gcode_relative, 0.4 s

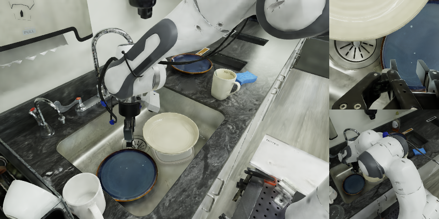R 598 95 -47, -16 22 -96, -60 75 27, 35. Camera 205 449 542, 44 -63 -64, -80 -60 5

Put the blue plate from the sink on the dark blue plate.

G91 G1 X7.1 Y-4.7 Z-8.4 A-0.1 B-0.2 C0.8 S34.6
